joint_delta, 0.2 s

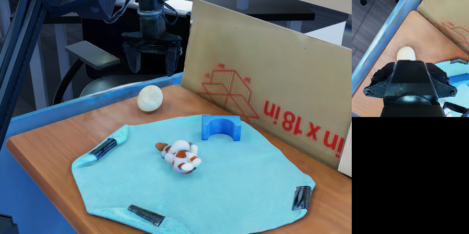R joints 37 47 -43 -1 82 -1, 379 287 81, 8 3 -100, 62 -78 3, 51. Camera -37 -358 398, 51 72 -48, 81 -58 0

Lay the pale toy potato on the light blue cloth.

R501506507507489496500
